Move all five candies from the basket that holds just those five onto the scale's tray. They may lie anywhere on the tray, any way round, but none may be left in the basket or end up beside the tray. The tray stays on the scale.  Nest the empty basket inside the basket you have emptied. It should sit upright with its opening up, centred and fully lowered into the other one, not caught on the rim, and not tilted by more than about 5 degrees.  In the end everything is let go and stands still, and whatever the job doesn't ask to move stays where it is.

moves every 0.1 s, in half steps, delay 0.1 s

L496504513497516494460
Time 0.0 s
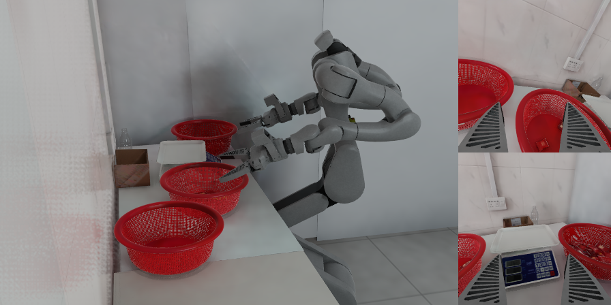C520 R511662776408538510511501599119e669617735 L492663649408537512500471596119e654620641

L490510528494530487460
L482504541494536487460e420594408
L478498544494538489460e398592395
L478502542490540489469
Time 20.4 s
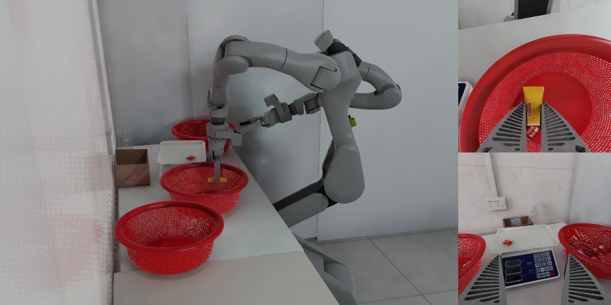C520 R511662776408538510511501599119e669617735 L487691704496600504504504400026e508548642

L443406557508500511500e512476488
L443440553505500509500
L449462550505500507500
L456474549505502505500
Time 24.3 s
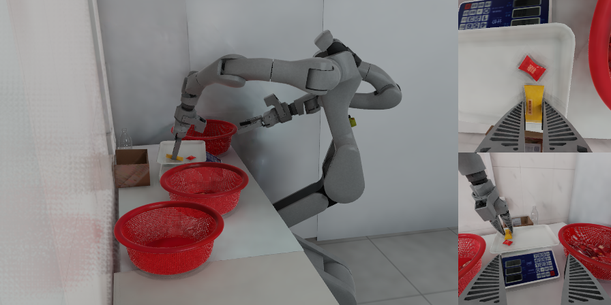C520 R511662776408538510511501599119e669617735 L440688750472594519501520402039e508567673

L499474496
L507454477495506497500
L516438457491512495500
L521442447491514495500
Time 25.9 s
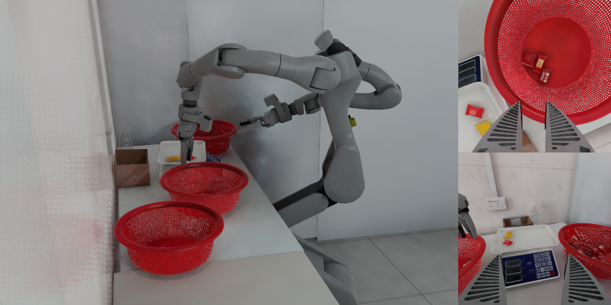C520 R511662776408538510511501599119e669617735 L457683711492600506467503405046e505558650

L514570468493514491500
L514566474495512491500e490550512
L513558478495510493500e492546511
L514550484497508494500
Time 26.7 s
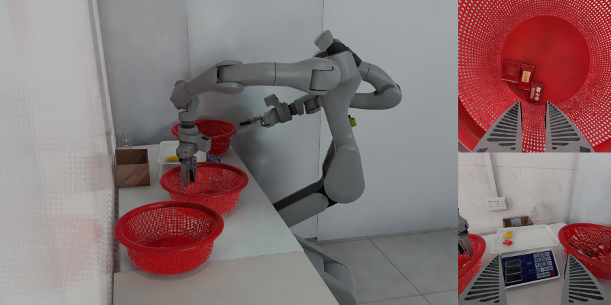C520 R511662776408538510511501599119e669617735 L460702704500600501456501410046e503570654

L501516494
L501516494
L501514494
L501512494
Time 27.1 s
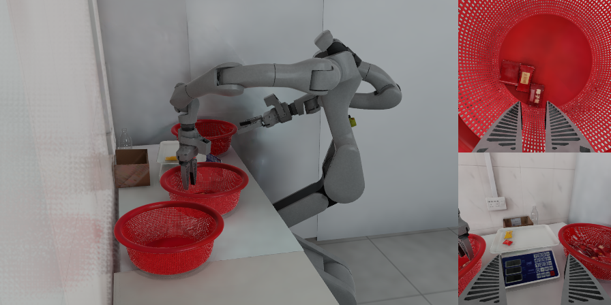C520 R511662776408538510511501599119e669617735 L460704704500600501456501410046e503572655

L501512494
L499514494498502498500
L497510494
L501506494
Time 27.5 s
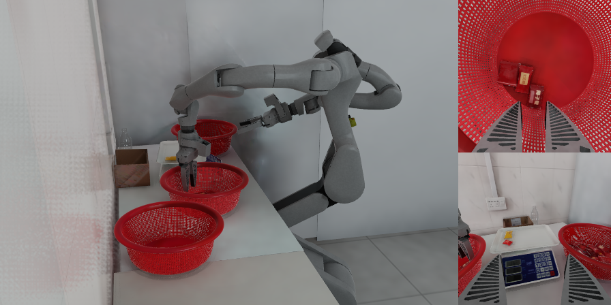C520 R511662776408538510511501599119e669617735 L460706704501600501455501411046e503573656

L501504494
L499502494
L499502494
L499502494
L501502496
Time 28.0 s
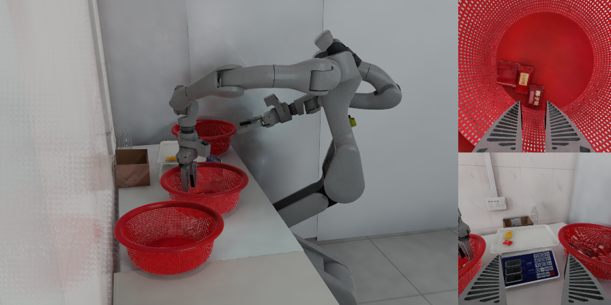C520 R511662776408538510511501599119e669617735 L460707704501600500455501411046e503574657

hold
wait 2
L498512500
L498522498500502500500
L498526500
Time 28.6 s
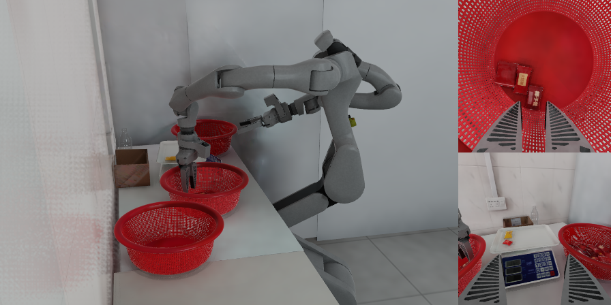C520 R511662776408538510511501599119e669617735 L460708703501600500454501411046e503574658

L500520500
L500516500502502500500
L500510500
L500508500
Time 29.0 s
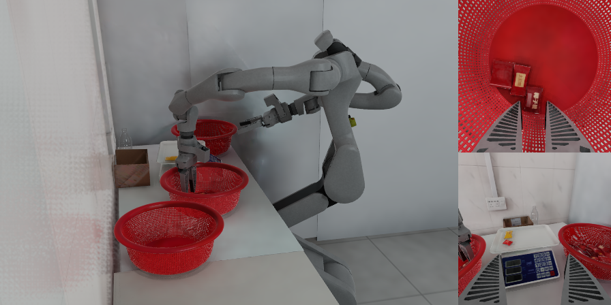C520 R511662776408538510511501599119e669617735 L460712703501600501453501412046e503577659

L500510502
L500510502
L501510504
L499508504
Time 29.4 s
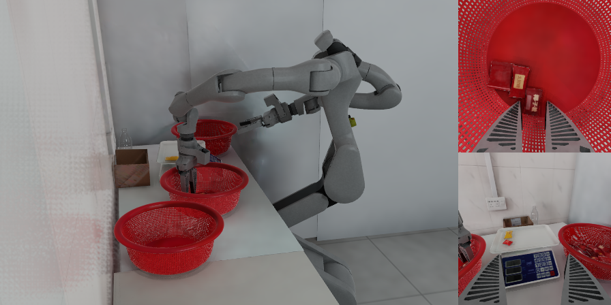C520 R511662776408538510511501599119e669617735 L460714703501600501453501412046e503578659

L498504502
hold
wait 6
L500500502500500500495
L500500502500500500495
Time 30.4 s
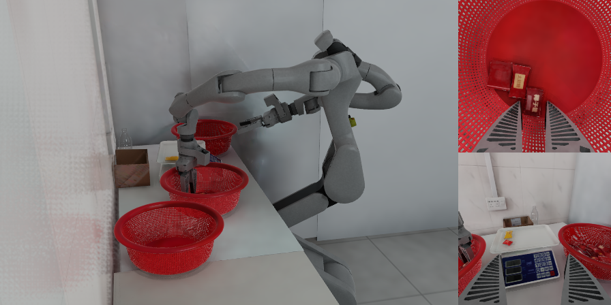C520 R511662776408538510511501599119e669617735 L460715703501600501453501412045e503579659

L500500500500500500492
L498500500500500500492
L498500500500500500492
L500500500500500500492
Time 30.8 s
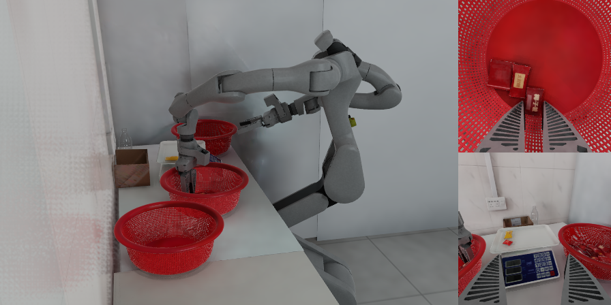C520 R511662776408538510511501599119e669617735 L460715703501600501453501412033e503579659

L502500500500500500492
L502500500500500500492
L500500500500500500492
L500500500500500500492
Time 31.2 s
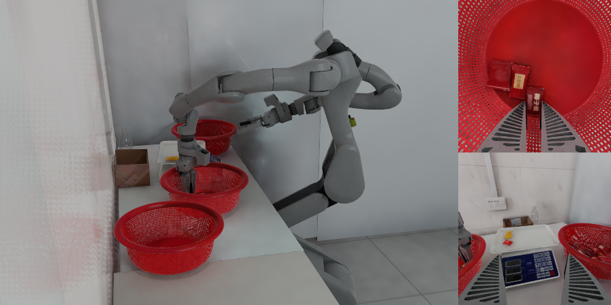C520 R511662776408538510511501599119e669617735 L460715703501600501453501412026e503579659

L500500500500500500495
L500500500500500500495
L500500500500500500506
hold
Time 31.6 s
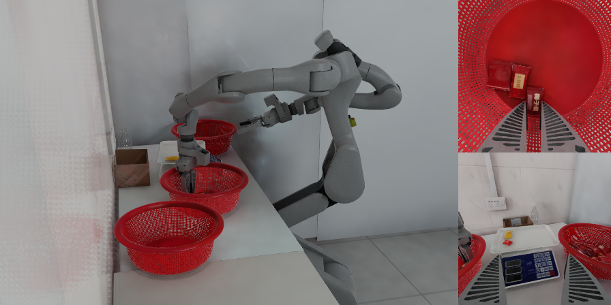C520 R511662776408538510511501599119e669617735 L460715703501600501453501412025e503578658

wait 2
L500476502
L500454502
L497422505503496504500
L497402508505492505500
L492386513507488509500
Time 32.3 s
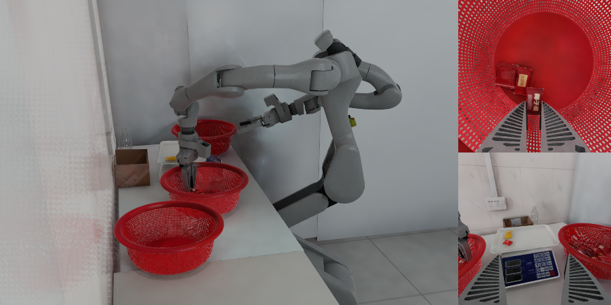C520 R511662776408538510511501599119e669617735 L461705703500600501455501411025e503572655

L490380516507488509500
L487390536510486511500
L484402557510484511500e511458478
L488434568509486509500e506480501
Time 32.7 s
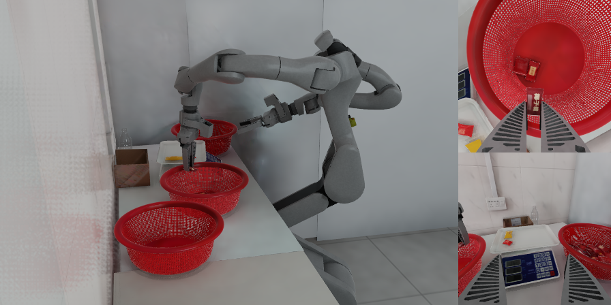C520 R511662776408538510511501599119e669617735 L459683709494600506463504407025e505559647

L492464568507488507500
L496474567507490505500
L494480574507492505500
L490488574507492505500
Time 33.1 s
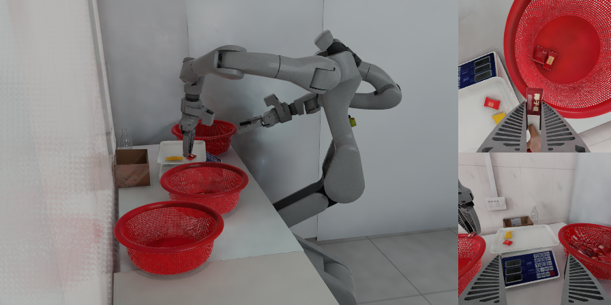C520 R511662776408538510511501599119e669617735 L457674724488599511472507404025e506556651

L495492576507492503500
L496496573507490503500
L495498576507490503500
L495502578507492503500
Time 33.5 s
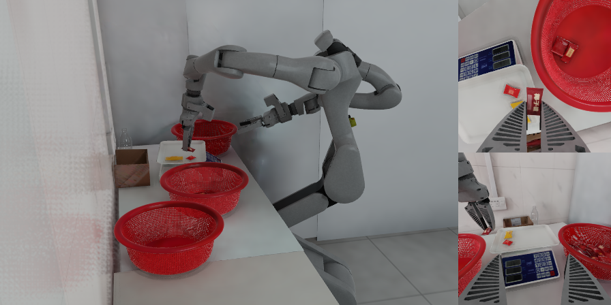C520 R511662776408538510511501599119e669617735 L455673737484598514477510403025e506557658

L497504577507492503500
L499506575507492503500
L497508575507492503500
L497512577507492503500
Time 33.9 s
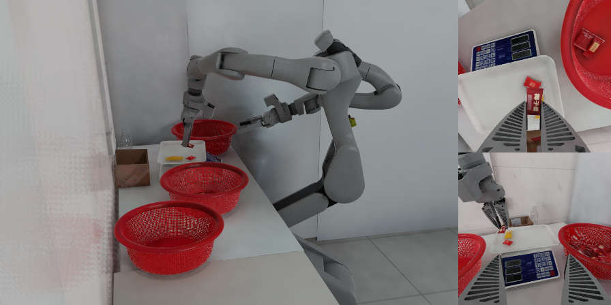C520 R511662776408538510511501599119e669617735 L452674753480596517483514402025e508561670

L499514577507492503500
L501520564507492503500
L499524553507494503500
L500516528
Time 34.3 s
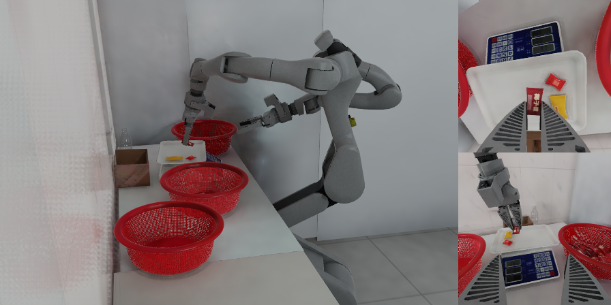C520 R511662776408538510511501599119e669617735 L452677766477595521488518402025e511566679

L500518514502498502500
L497526510502496502500
L499522506
L499520506
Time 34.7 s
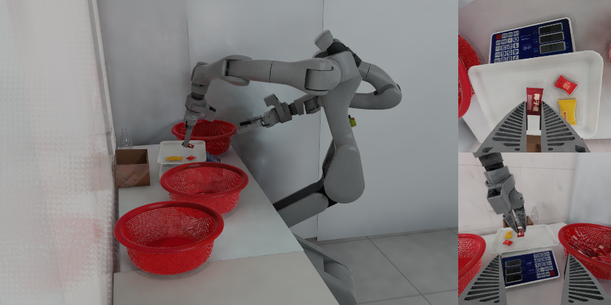C520 R511662776408538510511501599119e669617735 L452681768476595522490520402025e512569681

L497520505502498502500
L501522504
L498518502
L496516503
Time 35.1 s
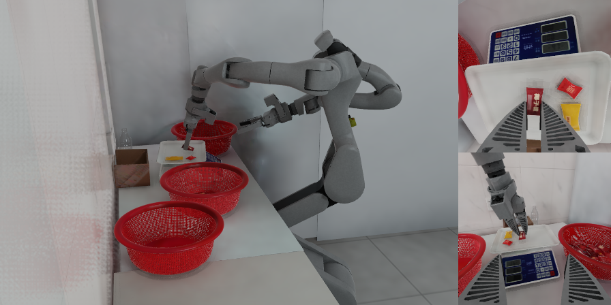C520 R511662776408538510511501599119e669617735 L451684769475594522491521403025e512571682

L498514502
L500512502
L500512502
L500512502500500500500e495512497
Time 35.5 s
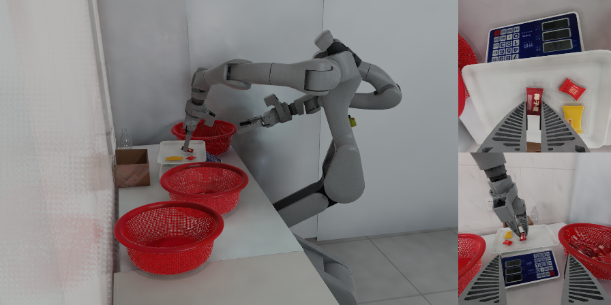C520 R511662776408538510511501599119e669617735 L451686770475594522491521403025e513573684

L502510500e495512493
L504508497
hold
hold
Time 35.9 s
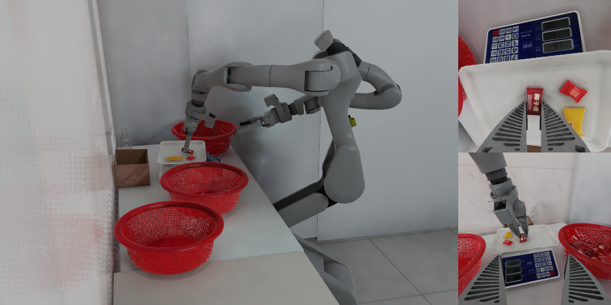C520 R511662776408538510511501599119e669617735 L451688770475594522491521403025e513574683

hold
L500498500500500502540
L500496500500500500540
L500486500500498500529
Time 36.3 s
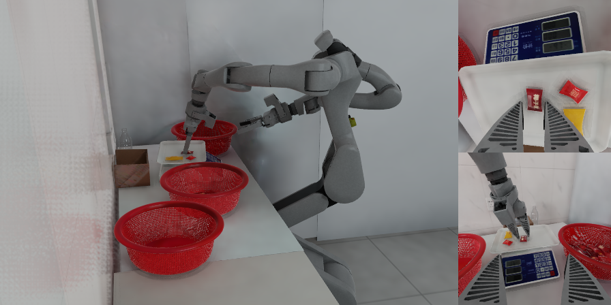C520 R511662776408538510511501599119e669617735 L451688770475594522491521403051e512574683

L502476500500498500509
L511460478501490496500
L516446455503482492500
L514450441501478490500
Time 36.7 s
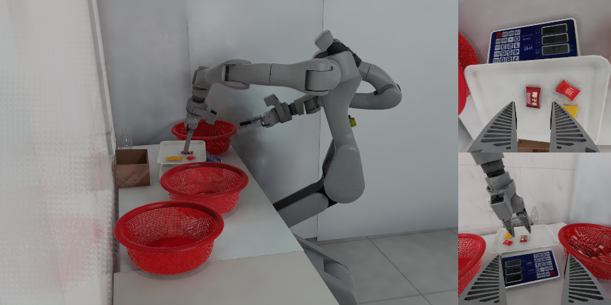C520 R511662776408538510511501599119e669617735 L453682767476595521496521402069e510571678

L513460437501478490500
L517472435501478490500
L518478431501476490500
L520484430501476490500
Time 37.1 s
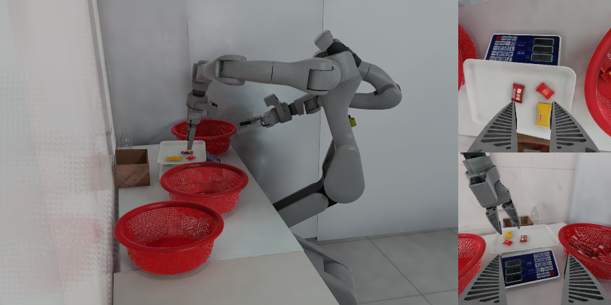C520 R511662776408538510511501599119e669617735 L456675754480596518513521403069e506565665

L522488430501478490500e498460446
L522492430499478492500e503456451
L514486429499478494500
L520496430499478492500
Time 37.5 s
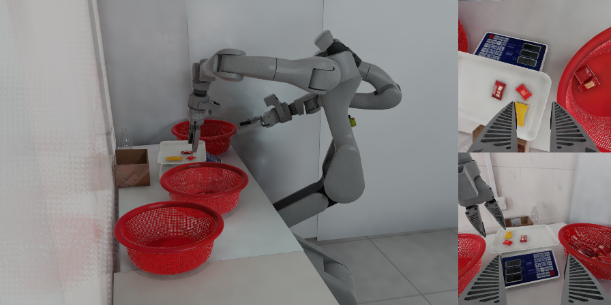C520 R511662776408538510511501599119e669617735 L462673739484598515531519407069e505558653

L521506424497476490500
L524512426497476490500e506476461
L524516428497474490500e507476465
L517518435497474492500
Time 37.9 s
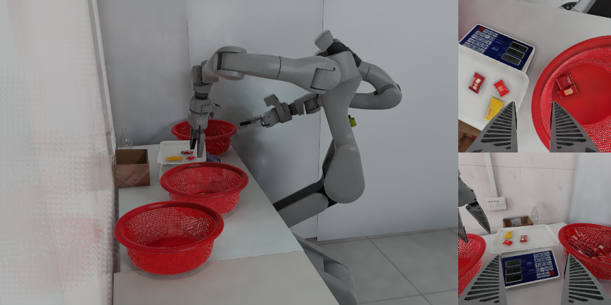C520 R511662776408538510511501599119e669617735 L466676724489599510547514413069e505556644

L519530437497474492500
L522544442497474490500
L523552448497474490500
L520562455497476490500e496518499
